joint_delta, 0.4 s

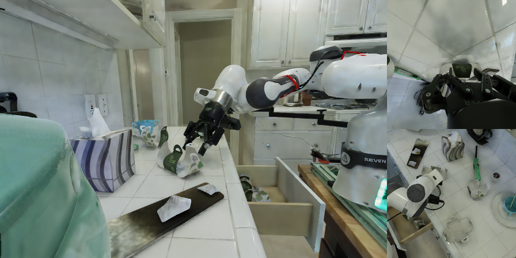R joints -111 81 79 -146 -79 143 -24, 496 -16 255, 43 51 -75, -76 65 1, 69. Camera 428 550 450, 11 -97 -21, -99 -11 -2

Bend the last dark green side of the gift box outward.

R566475531526509514555499
